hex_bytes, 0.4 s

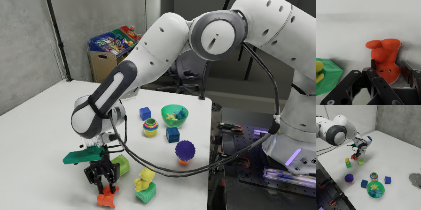R -184 612 376, 22 85 -49, -94 32 14, 48. Camera 640, 0 54 84, 100 0 0

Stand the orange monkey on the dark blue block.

87C79E70A80C7EA80FE8A
